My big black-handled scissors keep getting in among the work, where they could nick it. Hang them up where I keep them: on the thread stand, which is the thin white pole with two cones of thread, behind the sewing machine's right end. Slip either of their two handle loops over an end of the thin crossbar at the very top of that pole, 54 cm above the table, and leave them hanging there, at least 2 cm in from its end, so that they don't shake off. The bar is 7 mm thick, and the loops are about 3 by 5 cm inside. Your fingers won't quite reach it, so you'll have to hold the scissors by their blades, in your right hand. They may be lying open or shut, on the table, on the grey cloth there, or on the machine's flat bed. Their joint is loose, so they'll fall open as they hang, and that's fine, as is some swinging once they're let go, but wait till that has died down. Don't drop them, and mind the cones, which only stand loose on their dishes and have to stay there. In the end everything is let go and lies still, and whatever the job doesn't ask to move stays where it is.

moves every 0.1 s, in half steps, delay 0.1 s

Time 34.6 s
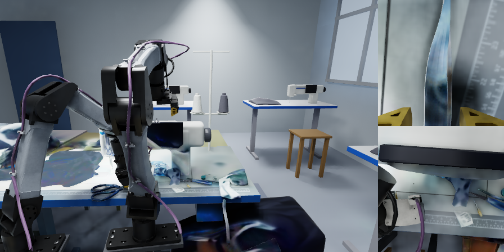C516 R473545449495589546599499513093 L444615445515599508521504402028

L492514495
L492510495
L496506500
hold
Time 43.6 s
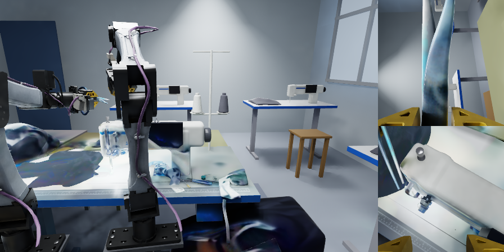C516 R435523456464575555580494560033 L409531473572503570494600501017

R418472517514466505500 L496460504542524499490
R443482513510476503500 L500464494534518501490
R448490520510480505500 L501468490528514500490
R452494524512484505500 L501472490522510502490
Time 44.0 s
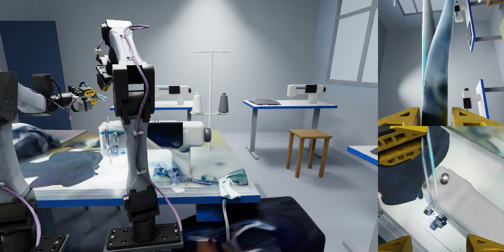C516 R427522458458574552573493568033 L408528476577494564496599514017

R454492524512486505500 L499478492518508501490
R456500526510488505500 L498486494514506501490
R460508529508490505500 L498488494512506501490
R464510527508490505500 L498488494510504501490
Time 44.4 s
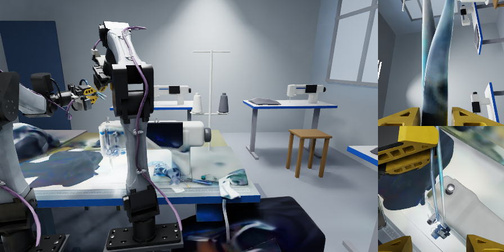C516 R423522459455572553571492570033 L408527476578491562497598517017

R468510523506492502500 L498490494510504503490
R468508523506492502500 L498490494510502503490
R470508522506492502500 L498492494508502503490
R470512524506494502500 L500492496506502500490
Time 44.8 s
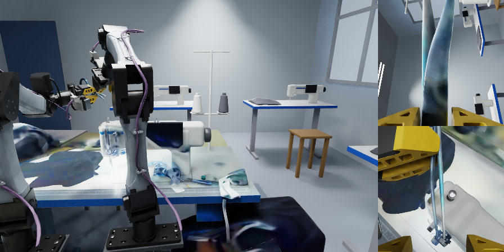C516 R421524461454572553570492571033 L408526475579490561496598520017

R472512522504494502500 L500496498
R474510520506494502500
R478504518506496502500
R481504514506496502500
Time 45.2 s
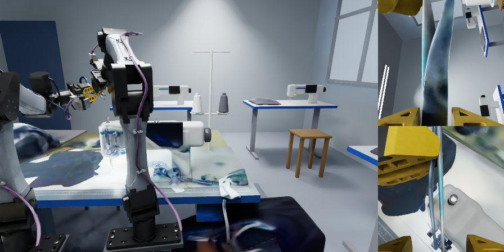C516 R420526463454572552569492572033 L408525474579489560497597522017

R481498512506496502500 L498504502
R483498513506496502500 L498504502
R485498511504496502500 L500504502
R485498511504496502500
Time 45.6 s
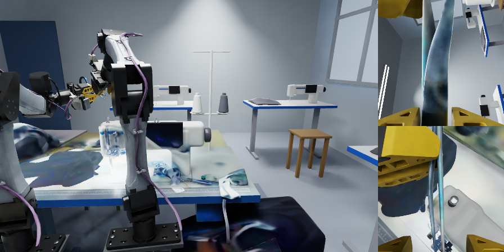C516 R419526463454572552569492572033 L408525475579489560497597522017

R485500509
R489500507
R494500503
hold
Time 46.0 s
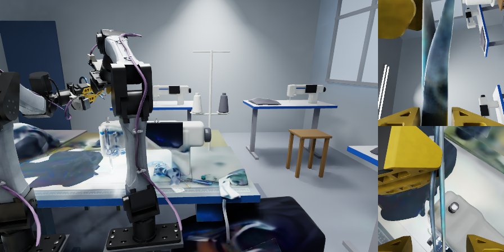C516 R417526464453570553568491572033 L408525475579489560497597522017

hold
hold
hold
hold
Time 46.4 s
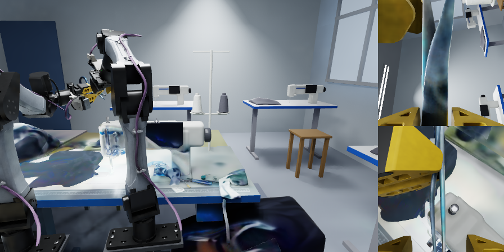C516 R417526464452570553568491573033 L408525475579489560497597522017

hold
R496508506
R489514511
R489514511
R487514513
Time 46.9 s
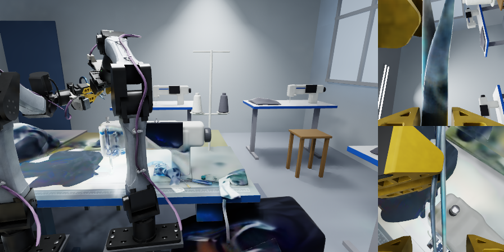C516 R416527465452570553568491573033 L408525475579489560497597522017

R489510513
R489510513
R491510511
R493510511
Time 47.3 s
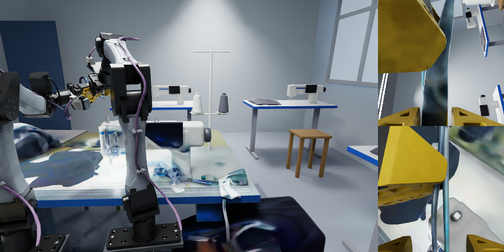C516 R415528466452570552567491574033 L408525475579489560497597522017

R493510513
R495508512
R495508510
R495506508
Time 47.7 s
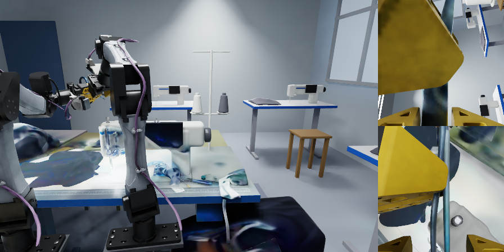C516 R413530468452570552567491574033 L408525475579489560497597522017

R498504506500504500467
R500504504500504500467
R502504504500504500489
R500504502500504500489
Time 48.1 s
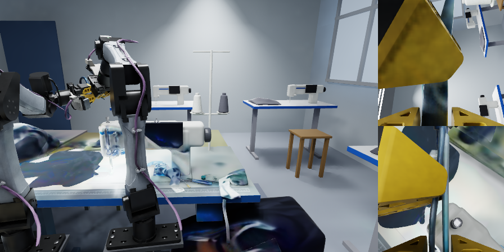C516 R413530468452570552567491574012 L408526475579489560497598522017

R500502502500504500489
hold
L498494498
L498494498
L500494498
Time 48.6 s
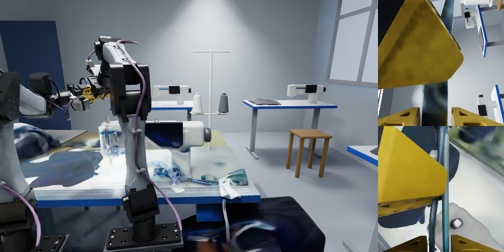C516 R413531469452570552567491574012 L408526475579490560497598521017

L500494498
L500494498
L500496498
L500496498
L500496498
L500496498
L500496498
L500496498
L500496498
L500496498
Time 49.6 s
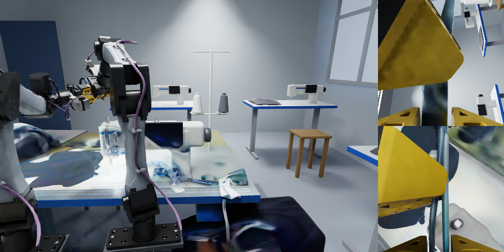C516 R413531469452570553567491573012 L408526475579490560497598521017

L500496498502500500514
L500496498502500500509
L500496498502500500506
R502494500
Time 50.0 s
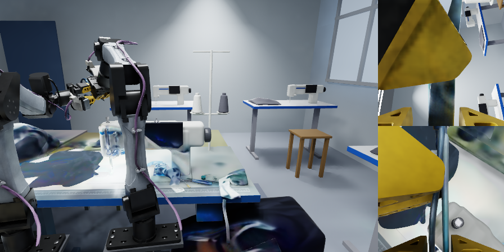C516 R413531469453571553569492572012 L407526475579489561497598522026

R502494498 L502498496
R502494498 L502498496
R502494498 L502498496
R502494498 L481502482500494502511
R502494498 L462504469500488502511
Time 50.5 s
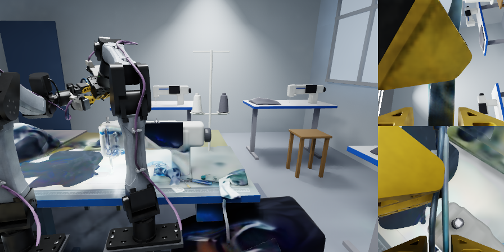C516 R413531469453571553569492572012 L407526475579489561497598522028

R502494498 L451504460500486500506
R502494498 L445504465498484500500
R513494509506500502490 L467504485496496500500
R525492518508504505490 L488500499496506498500
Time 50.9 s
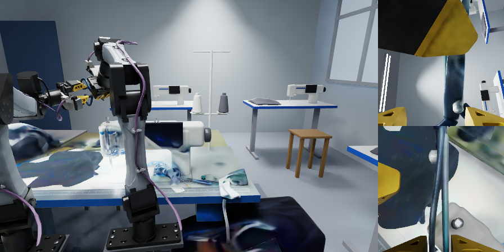C516 R413531469453571553568491573012 L400524468573488568494597524035

R543490534515508509490 L502498506494512498505
R558480549523512514490 L503492510496514498505
R549472544525510516490 L501494514496512500500
R546460548529510518490 L501494514496512500506
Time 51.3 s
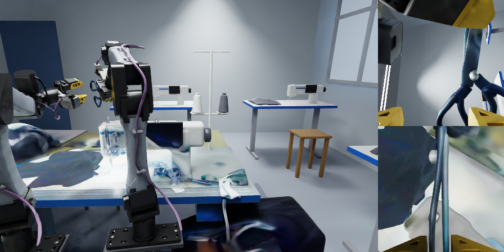C516 R423534475457568559574489566012 L400522468575487565496597524040

R544458552532508521490 L501494514496512500506
R554460557532510521490 L503494516494514500500
R537464543527506516490 L501500514494512500500
R532460545529504516490 L501500514494512500505
